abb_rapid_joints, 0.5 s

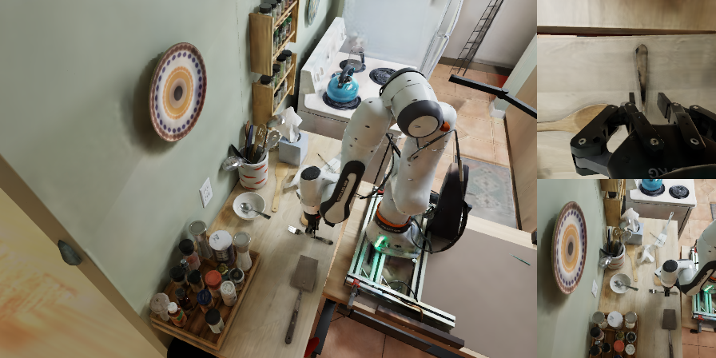R joints 16 0 7 -170 11 163 11, 254 108 45, -16 0 -99, -1 100 0, 40. Camera 134 843 1193, 27 -60 -75, -91 -42 0
MoveAbsJ [15.6,0.4,7.4,-170.0,10.5,163.4,10.7], vmax, fine, tool0;
g_MoveTo 39.6;

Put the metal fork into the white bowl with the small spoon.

MoveAbsJ [15.2,7.5,7.7,-169.4,10.5,169.2,8.1], vmax, fine, tool0;
g_MoveTo 40.4;
